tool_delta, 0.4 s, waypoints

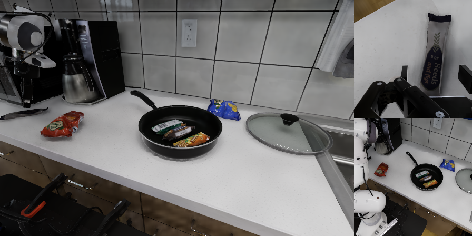R -610 291 649, -28 95 -16, -64 -6 77, 72. Camera 347, 1 47 88, 100 -2 0

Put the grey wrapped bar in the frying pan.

R496510542499500498499
